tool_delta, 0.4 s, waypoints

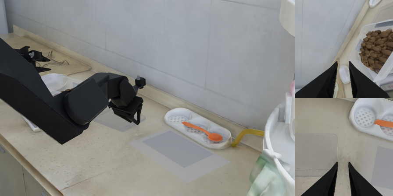R -43 583 1196, 31 89 35, 79 -3 -62, 27. L -345 438 1331, 71 29 64, 12 85 -51, 29. Camera 621, 0 39 92, 100 0 0

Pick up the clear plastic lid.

R517484490504505500502 L515480496505508511501
